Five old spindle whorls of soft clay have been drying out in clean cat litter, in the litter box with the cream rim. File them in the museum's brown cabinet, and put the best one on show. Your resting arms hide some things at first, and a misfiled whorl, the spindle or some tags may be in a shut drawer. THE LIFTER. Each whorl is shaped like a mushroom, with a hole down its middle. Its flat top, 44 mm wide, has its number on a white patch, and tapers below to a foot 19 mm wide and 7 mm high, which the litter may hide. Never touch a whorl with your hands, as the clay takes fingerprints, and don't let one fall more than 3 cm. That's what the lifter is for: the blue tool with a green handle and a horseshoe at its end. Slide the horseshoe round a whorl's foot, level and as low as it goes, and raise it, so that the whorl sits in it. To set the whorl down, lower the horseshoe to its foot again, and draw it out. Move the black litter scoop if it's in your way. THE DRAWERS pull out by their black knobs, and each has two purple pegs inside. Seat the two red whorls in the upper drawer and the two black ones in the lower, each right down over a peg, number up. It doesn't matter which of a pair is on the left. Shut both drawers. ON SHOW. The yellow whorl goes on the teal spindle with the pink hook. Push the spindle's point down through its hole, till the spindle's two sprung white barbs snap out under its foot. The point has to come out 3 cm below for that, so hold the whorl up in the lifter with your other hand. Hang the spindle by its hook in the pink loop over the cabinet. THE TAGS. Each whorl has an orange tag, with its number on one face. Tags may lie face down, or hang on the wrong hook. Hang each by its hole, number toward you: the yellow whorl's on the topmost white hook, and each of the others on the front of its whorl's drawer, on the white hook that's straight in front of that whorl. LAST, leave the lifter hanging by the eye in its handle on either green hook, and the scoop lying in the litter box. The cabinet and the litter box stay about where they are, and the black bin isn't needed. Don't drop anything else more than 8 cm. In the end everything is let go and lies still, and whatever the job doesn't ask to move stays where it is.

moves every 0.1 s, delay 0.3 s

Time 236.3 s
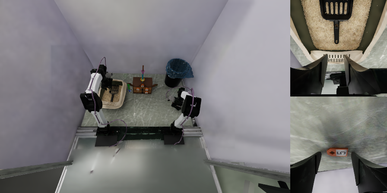C560 R602738357500600499537500593072 L419698383502598521600499493036

R500502500
R500502500
R500502500
R500502500
R500502500
R500502500
R500502500
R500502500
R500503500
R500502500501499500463
R500502500501499500463
R499502499500499501474
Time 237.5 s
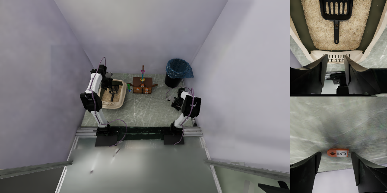C560 R602739357500600499537501593072 L419698383502598521600499493036

R498503499500500501490
R498502499500500501490
R498502499500500501490
R498502499
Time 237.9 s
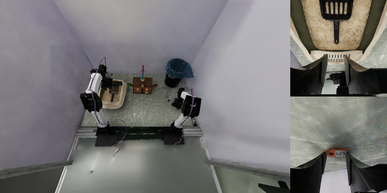C560 R602739357501600500537500593046 L419698383502598521600499493036

R498503498
R498491498500502501490
R498480497500504501490
R487471497503514498490
R478461498507524495490
R459462502515535491490
R446469502521542487490
R440479500526548489490
R441485503530552492490
R445485512536555498490
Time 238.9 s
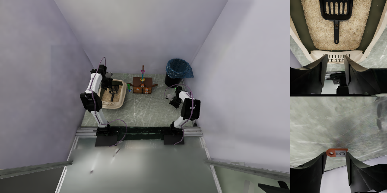C560 R590731357506599509552490585046 L419698383502598521600499493036

R446482519541555502490
R447481522544554508490
R446480525546552513490
R446479528546550520490
